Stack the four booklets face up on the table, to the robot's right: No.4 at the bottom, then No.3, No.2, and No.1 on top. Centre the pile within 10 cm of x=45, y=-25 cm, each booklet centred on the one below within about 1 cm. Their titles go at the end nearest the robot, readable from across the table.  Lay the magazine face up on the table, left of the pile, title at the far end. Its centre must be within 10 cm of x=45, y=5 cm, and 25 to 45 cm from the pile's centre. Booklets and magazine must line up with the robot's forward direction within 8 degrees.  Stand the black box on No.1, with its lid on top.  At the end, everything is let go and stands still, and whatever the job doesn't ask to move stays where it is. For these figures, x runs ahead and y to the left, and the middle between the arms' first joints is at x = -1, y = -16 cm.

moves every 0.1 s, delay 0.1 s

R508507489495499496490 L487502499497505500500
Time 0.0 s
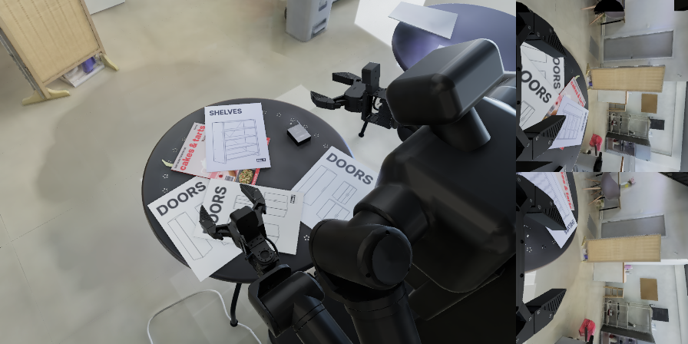C555 R543699476429525566568499573108e646693368 L471703377448525582584497554108e551680253

R516515478489497493490 L475503498494510501500
R516512478490497494492e523492505 L469501496493509503500e454501490
R517512479490498493487e525491510 L470502496493508503500e453498491
R519516475489497491490 L469503496492510502500
R517512479491498493492 L471502496494509502500
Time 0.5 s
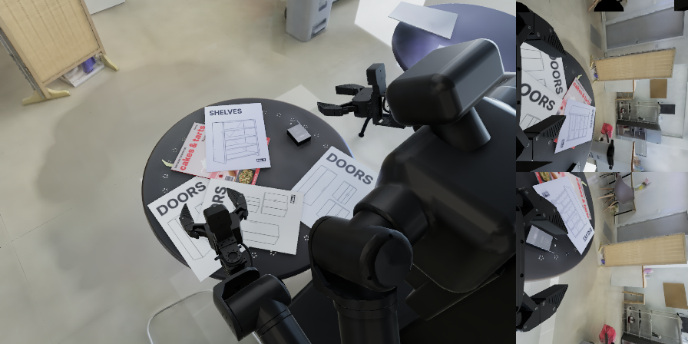C555 R551707464431546555565506576093e654690369 L459706377464535587593503537108e532680251

R518512480490498493487e511495506 L469501496494509502500
R519515476488497492489e510496509 L469504496493510501500
R518511482492497493492 L469501496493508503500
R517511481491498493487 L470503496493509502500
R519515476488498492490 L469504497493511501500
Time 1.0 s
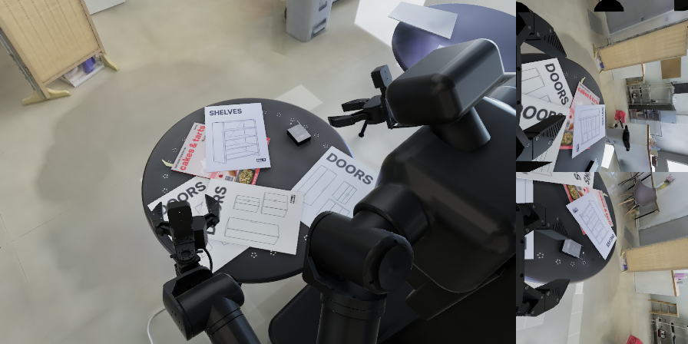C555 R559715451436565541562513577078e656689371 L446707376480544588598509519108e511676252

R515510482491499494492e497502509 L468502496494508502500
R512514485492499495490e502500511 L469502497494509502500
R514525484490497493492 L469505497492511501500
R509521487492498494494 L471503497494508501500
R500523493495499497500 L474503498495507501500
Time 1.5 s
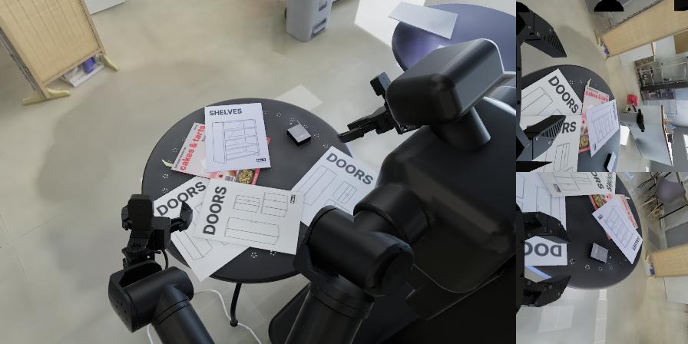C555 R566724442443578526561519577064e655690374 L431708374494553584599513500108e492669257

R495530494496499498500e517492511 L475505497494509501500
R496539491495499496500e520491515 L470503497493509502500
R499526493496499497500 L481502498496505501500
R499517494497499499500 L479502498495506501500
R499514497 L476504497494509501500
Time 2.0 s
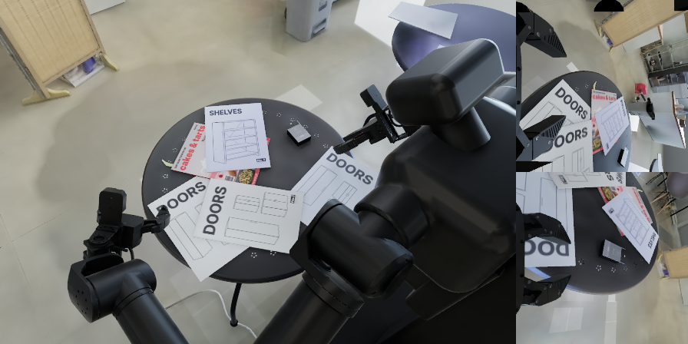C555 R564736441444580522561522576064e660688378 L422711373506562579598513483108e480663266

R500516497e514491511 L470500498494508502500
R500510497e513492512 L483500500497504501500
R503507497 L487499501498503500500
R501504498 L488502499497505500500
R500503498 L485501500498504501500
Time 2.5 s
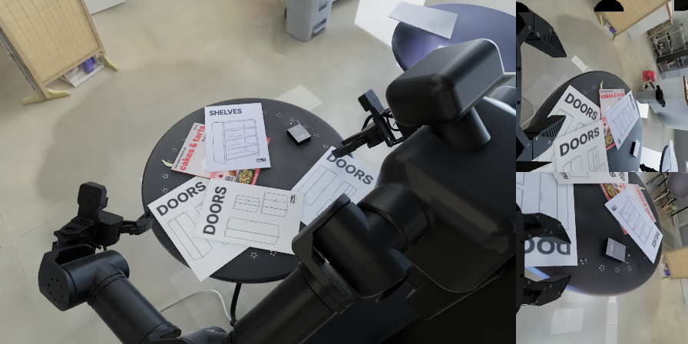C555 R564741440445581521561522576064e664685381 L413711372513568573595513471108e472661277

R500503499 L487500500498503501500
R501503499e504497506 L490500500498502500500
R501503498e504497507 L491499501499502500500
R502504498 L492501500499502500500
R502504498 L492501500498502500500
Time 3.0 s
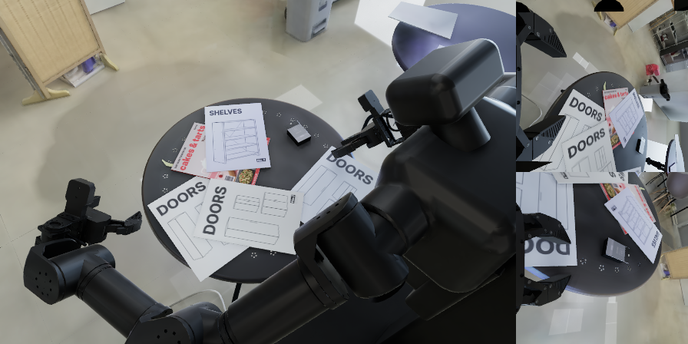C555 R563741440444580522561522576064e665685382 L408712372516570570593512466108e469661285

R502504498 L493500500498502500500
R502504498 L496499501
R502504498
R502504498
R502504498
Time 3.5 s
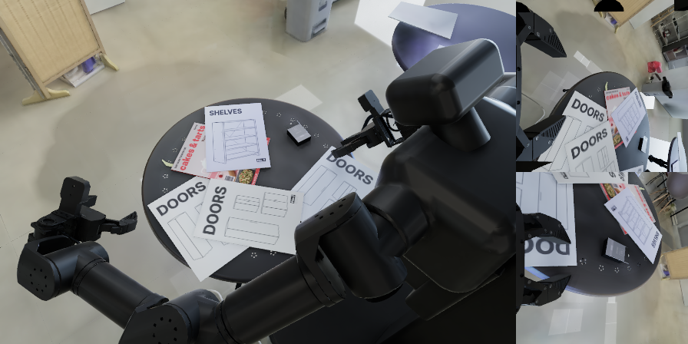C555 R563741440444580522561522576064e664685382 L406712372517571568593512464108e468660289

R502504498
R502504498
R502504498
R502504498
R502504498
R502504498
R502504498
R502504498
R502504498
R501503497
R501503496
R497503492
R494503488
R490503482
R489503480
R489502477
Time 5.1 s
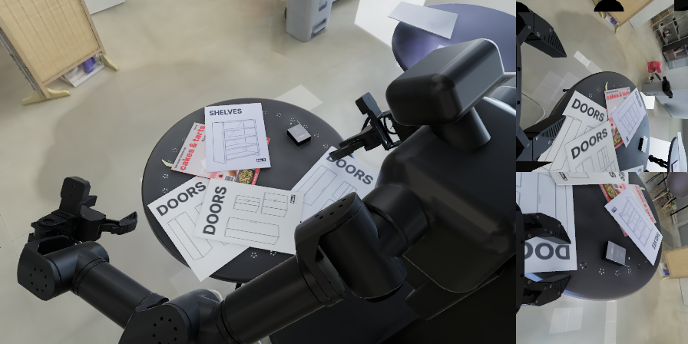C555 R560741437445580523562521575064e663686380 L406712372517571568593512464108e468660289

R489502476
R490502476e498501498
R490503477e500500499
R491503477
R491503476
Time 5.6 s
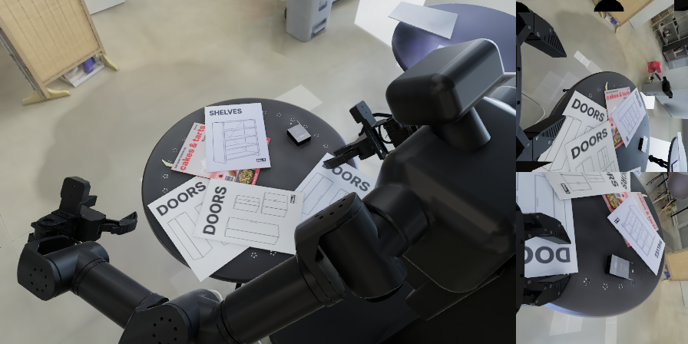C555 R555741428445580523562521576064e661687377 L406712372517571568593512464108e468660289

R492503475
R492502474
R493502474
R493502475e501499499
R500500500
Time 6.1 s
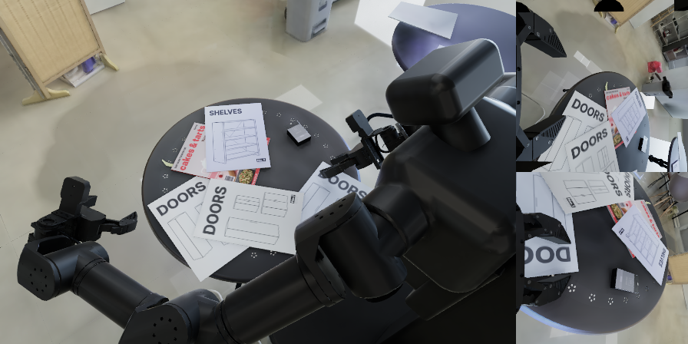C555 R552740421445580523563521575064e660687374 L406712372517571568593512464108e468660289

R500500500500500500500
R505500515503502499500
hold
R501500502
Re498501496
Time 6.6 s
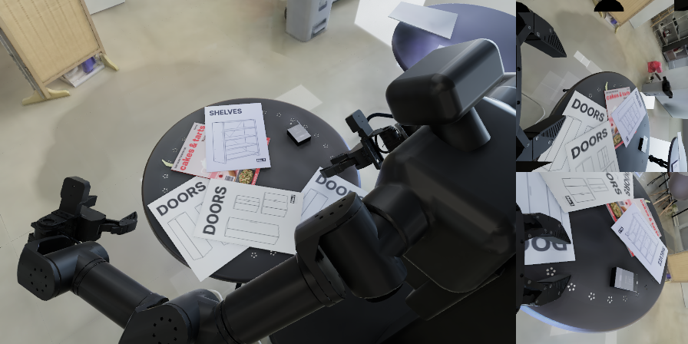C555 R552741421445580523562521575064e661687375 L406712372517571568593512464108e468660289

R500495502
R501490504
R500491504e503499507
R499496503e505498507
hold
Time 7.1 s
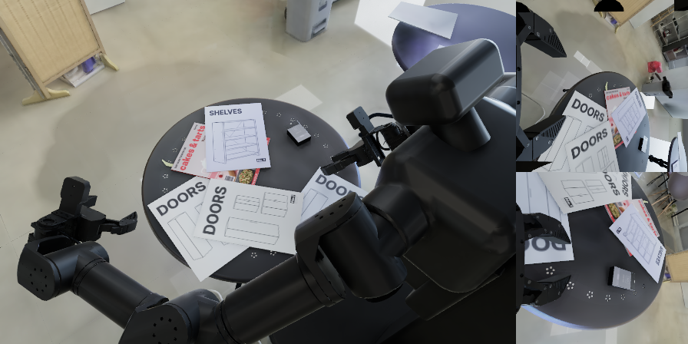C555 R553739422445581523562521575064e660687375 L406712372517571568593512464108e468660289

hold
hold
hold
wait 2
R500498500 L514502496503502503494
R500496500 L528505492506504506494
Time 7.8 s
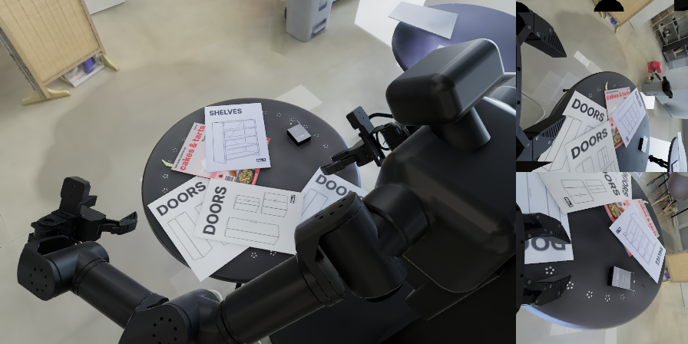C555 R552738422445581523562521575064e660687376 L407711373516569570592515464108e469660286

R500494501 L537509487505505507495
R500495501 L528508491503504505500
R500491512502497501500 L528507491504504505494
R500486523504494502500e507495529 L531506491506504506494
R501483533506493502500e509493536 L537509487505505507495
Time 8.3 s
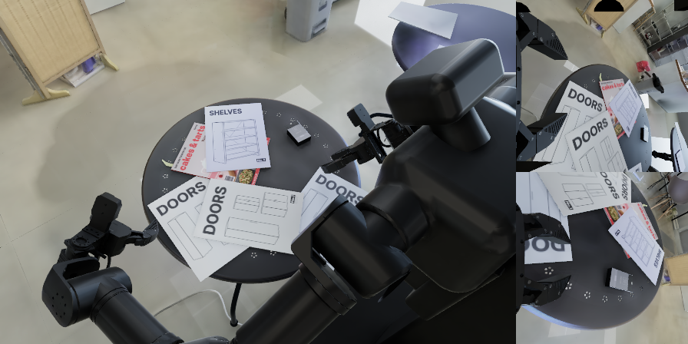C555 R552734425443579522558521579064e661687380 L422714368513563576587529461099e476660269

R501489524504495501500 L527506491503503504500
R501491526504495501500 L527506491503503504493
R500490531505492502500 L531504492506504507494
R502489540507491502500 L538508489506505507495
R502492529505494501500 L527506492504503504500
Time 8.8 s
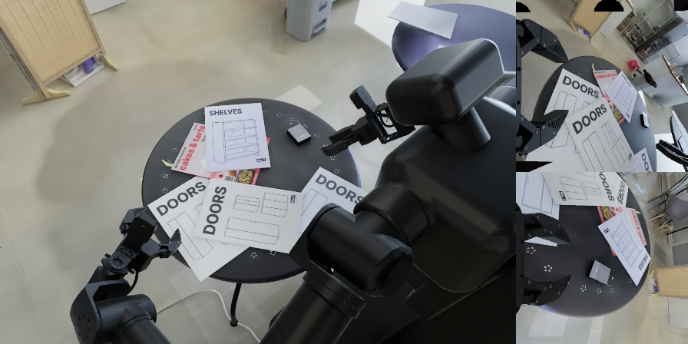C555 R552729439437575519546516587064e666681395 L437717363512557581580543458091e484659257

R502493528505494501500 L526505492504503504494
R501491531505491502500 L530503492506504506494
R503489539507491502500 L536506490506505506495
R502492528505494501500 L524504493504503504500
R502494527504494501500 L524503493505503504493
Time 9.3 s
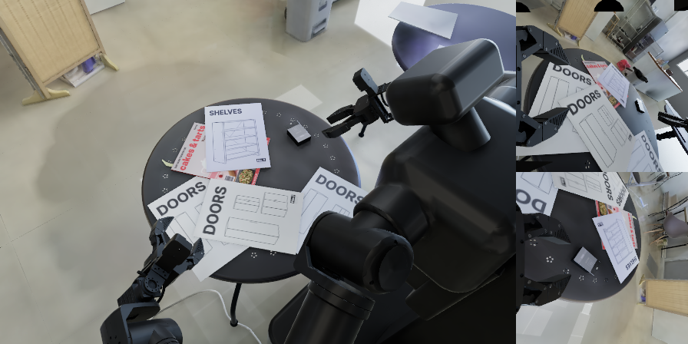C555 R553725453432572516533510594064e671672409 L451720359512551585573553458085e494662250

R501491532505492502500 L530503492507503507494
R502490539507491501500 L536506490507504507495
R502493527505494501500 L524503493504503504500
R502493526504494501500 L523502494504502504494
R501492530504492502500 L529502493506503507494
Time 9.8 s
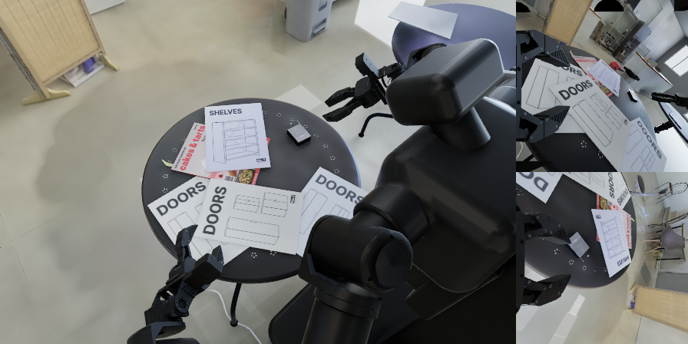C555 R553721466428569512521504598064e672664417 L464722355512544589565564459079e504665246

R501490538506491502500 L536506490507504506495
R502494526504494501500 L523503493505503504500
R502494526505494501500 L522504493504503504493
R500492530505491502500 L528504492506503507494
R501490537506491502500 L534505490507503507495
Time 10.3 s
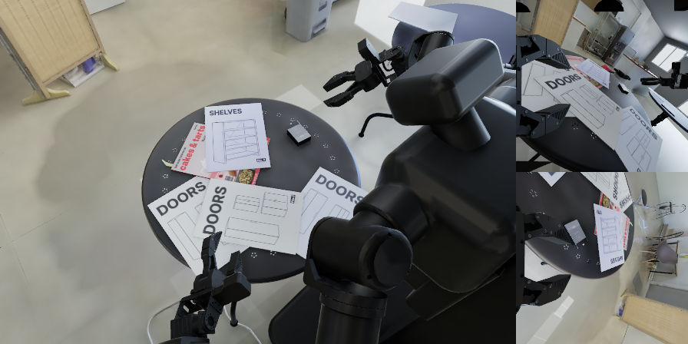C555 R553716482424565506504496600064e670659425 L481725351514536592554576463070e515669244

R501492527504495501500 L522502493505502504500
R501493527504494501500 L521502493504502504493
R499491531505491502500 L527504491505503506494
R500489538506492502500 L534505490507504507495
R499491526504495502500 L521503493505502505500
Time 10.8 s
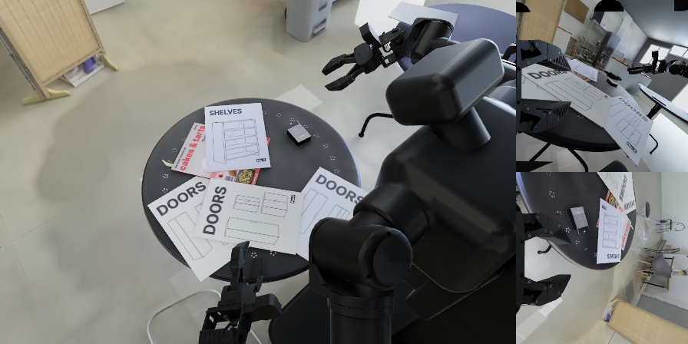C555 R554712495422563500491488599064e665657431 L495727347517529594544583467063e527674245

R499496512 L519502494505502504493
R499500502 L526503492506503507494
L531504491507503507495
L519500494505502505500e513498499
L518500495505502505494e510494496
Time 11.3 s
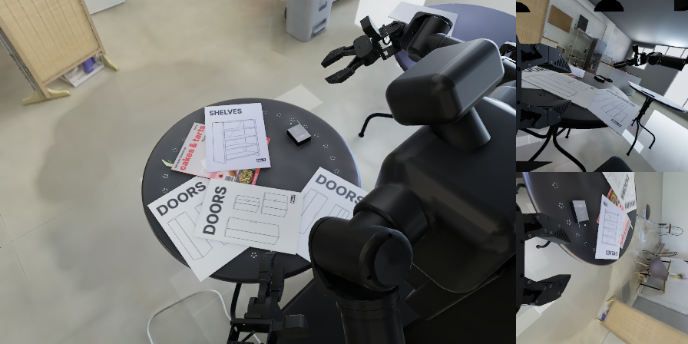C555 R554710500421562500488485598064e662658433 L509729343519519596534591475057e541679250

L530504491505504507494
L535504491507504507495
L519500495505502506500e511490493
L519498496505502506493e502479481
L534505490505505506494
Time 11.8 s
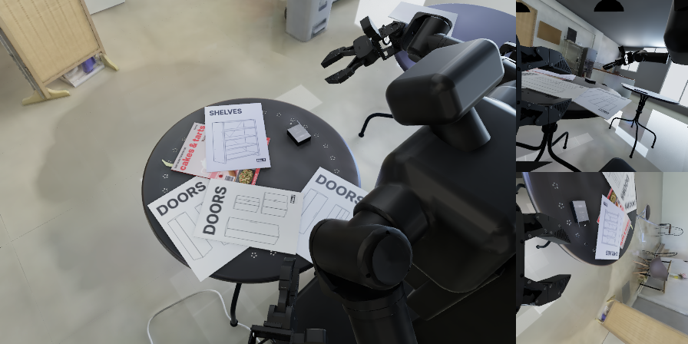C555 R554711500421562500488485598064e662658433 L522732338523513597521596482050e547676248

L540505490506506506495
L526501494505503504500e500482486
L523508493506504505500e493486488
L526518489508506509500
L524517491506505507500
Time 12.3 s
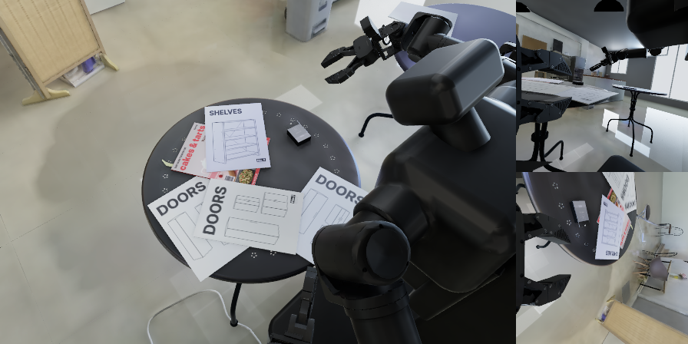C555 R554711500421562500488485598064e662658433 L536736334530505595507599493045e548669243

L517518499506504505500
L512522504507504506500
L510514514504503504500e491511506
L507504519e495505503
L506499517
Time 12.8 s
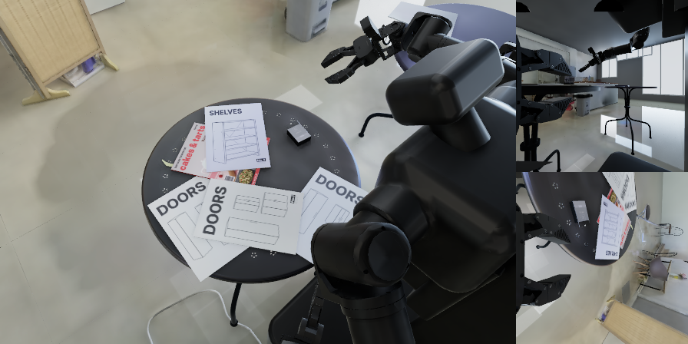C555 R554711500421562500488485598064e662658433 L542744336535500594500600500045e546672245

L503498510
L503498509
L503498510
L503497510
L502498509e496500499
